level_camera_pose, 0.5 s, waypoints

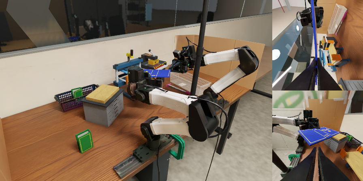R 194 358 925, -80 7 -60, -60 2 80, 5. L 62 358 830, 41 2 91, 3 100 -4, 3. Camera 646, 0 47 88, 100 1 0
R549590481420507440440502580005 L515590457541502591503600496003

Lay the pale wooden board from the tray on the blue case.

R543601490409524465458463583011 L506590450507502600503600498000
